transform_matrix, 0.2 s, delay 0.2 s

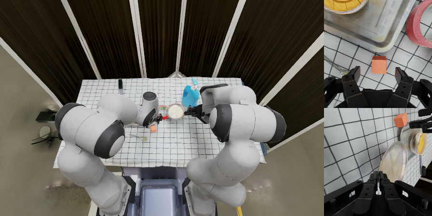R 462 -189 101, 21 67 -71, 19 69 70, 4. L 384 44 78, -2 1 -100, 38 -92 -2, 64. Camera -112 -34 1114, 52 1 -85, 2 -100 0
right matrix: -0.961 0.186 0.205 0.462 0.276 0.689 0.670 -0.189 -0.017 0.700 -0.714 0.101; gripper: 0.004
left matrix: 0.925 0.381 -0.017 0.384 0.381 -0.925 0.009 0.044 -0.013 -0.015 -1.000 0.078; gripper: 0.064

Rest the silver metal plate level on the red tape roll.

right matrix: -0.918 0.288 0.272 0.474 0.396 0.663 0.635 -0.128 0.003 0.691 -0.723 0.106; gripper: 0.000
left matrix: 0.927 0.374 -0.001 0.381 0.374 -0.927 0.002 0.040 0.000 -0.002 -1.000 0.071
